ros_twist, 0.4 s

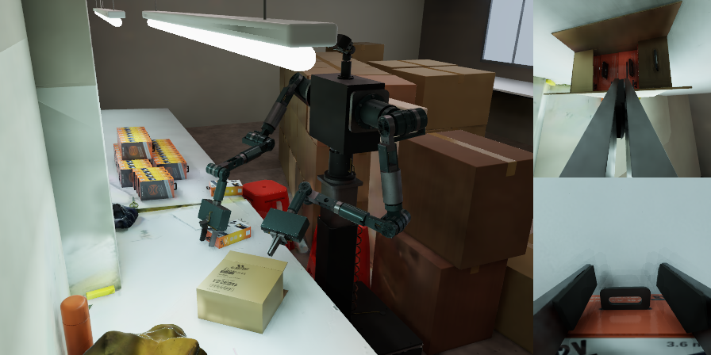R 585 -13 25, 31 10 -94, 33 -95 0, 60. L 439 330 125, 66 49 -57, -60 80 0, 0. Camera 949 1674 921, -32 -88 -34, -94 34 0

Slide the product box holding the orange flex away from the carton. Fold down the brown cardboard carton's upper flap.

right_twist: {linear: {x: -0.134, y: -0.067, z: 0.015}, angular: {x: -0.16, y: 0.60, z: -0.30}}
right_gripper: {position: 0.060}
left_twist: {linear: {x: 0.113, y: 0.055, z: 0.021}, angular: {x: 0.00, y: -0.01, z: 0.00}}
left_gripper: {position: 0.000}
